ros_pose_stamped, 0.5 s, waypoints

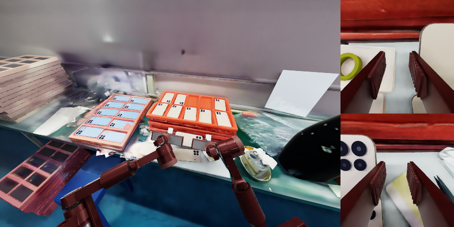R 633 -209 64, 65 -20 -73, -26 -96 3, 26. L 681 -3 65, 66 -15 -74, -23 -97 -1, 28. Base. Camera 219 0 646, 77 0 -64, 0 -100 0
right_pose: {position: {x: 0.6333, y: -0.2094, z: 0.0637}, orientation: {x: 0.923, y: -0.118, z: 0.361, w: 0.062}}
right_gripper: {position: 0.0261}
left_pose: {position: {x: 0.6814, y: -0.0025, z: 0.0652}, orientation: {x: 0.926, y: -0.110, z: 0.360, w: 0.036}}
left_gripper: {position: 0.0282}
base: {forward: 0.0000, left: 0.0000, turn_left: 0.000}

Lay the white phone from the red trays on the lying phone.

right_pose: {position: {x: 0.6138, y: -0.2051, z: 0.0632}, orientation: {x: 0.956, y: -0.115, z: 0.266, w: 0.047}}
right_gripper: {position: 0.0277}
left_pose: {position: {x: 0.6597, y: 0.0019, z: 0.0641}, orientation: {x: 0.958, y: -0.102, z: 0.267, w: 0.021}}
left_gripper: {position: 0.0297}
